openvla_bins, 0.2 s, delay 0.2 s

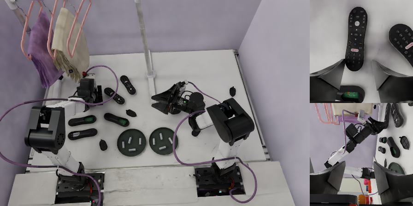R 0 -10 928, -91 -36 21, 0 49 87, 65. L -335 -14 1090, -20 -19 96, 98 -8 19, 65. Camera 967, -1 -50 -86

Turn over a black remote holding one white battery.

128 128 128 128 128 128 195 129 128 128 128 128 129 194
